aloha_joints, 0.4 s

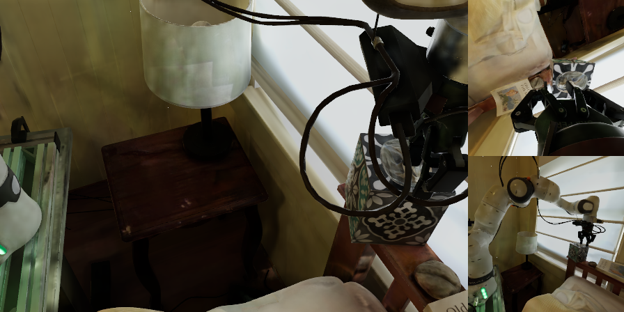R joints -16 25 -8 -79 2 105 -7, 640 -261 266, -1 0 -100, 26 96 0, 53. Camera 336 -569 682, 14 68 -72, 98 -21 0
[-0.271, 0.443, -0.145, -1.374, 0.041, 1.824, -0.128, 0.60]

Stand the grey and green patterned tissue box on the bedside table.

[-0.272, 0.444, -0.146, -1.479, 0.043, 1.937, -0.132, 0.56]
